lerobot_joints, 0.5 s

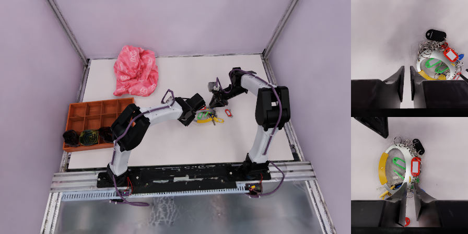R joints 4 114 79 -57 -53 -91, 349 -163 66, -7 80 -59, 100 8 -1, 15. L joints -54 115 82 -42 -19 -98, 278 -37 37, 41 -1 -91, 67 -68 31, 12. Camera -177 47 947, 47 -2 -89, -5 -100 0
{"right_j1.pos": 4.1, "right_j2.pos": 113.6, "right_j3.pos": 79.1, "right_j4.pos": -56.9, "right_j5.pos": -53.5, "right_j6.pos": -90.8, "right_grip.pos": 17, "left_j1.pos": -53.5, "left_j2.pos": 114.8, "left_j3.pos": 82.0, "left_j4.pos": -41.8, "left_j5.pos": -18.9, "left_j6.pos": -98.3, "left_grip.pos": 13}

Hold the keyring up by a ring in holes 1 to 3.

{"right_j1.pos": 4.1, "right_j2.pos": 113.6, "right_j3.pos": 79.1, "right_j4.pos": -56.9, "right_j5.pos": -53.5, "right_j6.pos": -90.8, "right_grip.pos": 17, "left_j1.pos": -52.3, "left_j2.pos": 113.8, "left_j3.pos": 80.7, "left_j4.pos": -36.6, "left_j5.pos": -18.9, "left_j6.pos": -99.3, "left_grip.pos": 12}
